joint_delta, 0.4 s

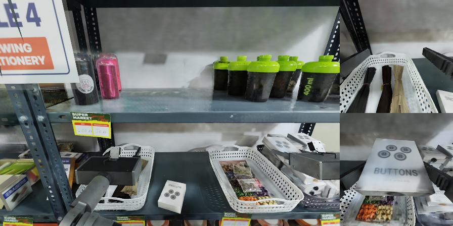R joints 143 -83 -58 -128 22 117 -19, 574 -410 213, 94 8 -34, 7 -100 -3, 85. L joints -97 -117 148 -125 62 78 -21, 611 169 198, 99 -4 -14, -4 -100 0, 92. Torso joints 521. Base. Camera 129 0 516, 94 0 -33, 0 -100 -1

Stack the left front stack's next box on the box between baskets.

R530429353588421497635460 B500500500
